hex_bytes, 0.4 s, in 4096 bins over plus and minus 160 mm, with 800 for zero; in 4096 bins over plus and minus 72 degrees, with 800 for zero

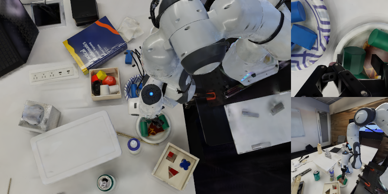R 23 1350 290, 1 100 -1, 69 -2 -73, 60. Camera 1379, 0 96 28, 100 0 0

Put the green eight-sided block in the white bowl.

8077F78007FB7FA808536
